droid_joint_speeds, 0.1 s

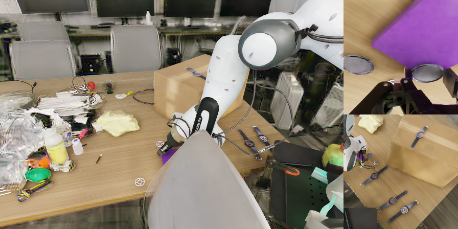R joints -6 66 -3 -109 3 208 3, 643 -103 17, 54 -9 -84, 17 99 0, 41. Camera 309 544 700, 35 -76 -55, -90 -43 3

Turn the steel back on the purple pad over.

[0.00, -0.09, 0.00, -0.07, -0.01, -0.03, 0.00, 0.99]
